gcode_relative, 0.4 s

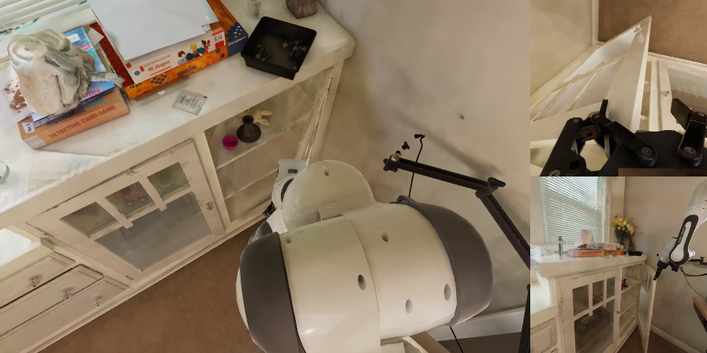R 401 -301 236, 29 -26 -92, 10 97 -24, 87. Camera 176 13 1138, 31 -32 -90, -72 -69 0

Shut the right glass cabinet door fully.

G91 G1 X88.1 Y21.8 Z-5.1 A-0.6 B-3.6 C2.5 S86.8
